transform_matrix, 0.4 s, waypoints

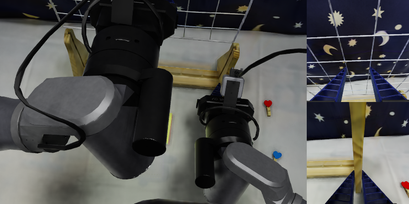R 471 -131 59, 87 -2 -50, -3 -100 0, 17. L 502 56 396, 96 -6 -27, -6 -100 -1, 51. Camera 137 14 876, 33 2 -94, 7 -100 0
right matrix: 0.500 -0.029 0.866 0.471 -0.016 -1.000 -0.024 -0.131 0.866 -0.001 -0.500 0.059; gripper: 0.017
left matrix: 0.273 -0.060 0.960 0.502 -0.021 -0.998 -0.056 0.056 0.962 -0.005 -0.273 0.396; gripper: 0.051

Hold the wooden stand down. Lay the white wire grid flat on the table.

right matrix: 0.550 -0.015 0.835 0.431 -0.005 -1.000 -0.014 -0.137 0.835 0.004 -0.550 0.077; gripper: 0.028
left matrix: 0.367 -0.172 0.914 0.500 -0.069 -0.985 -0.157 0.158 0.928 -0.005 -0.373 0.395; gripper: 0.038
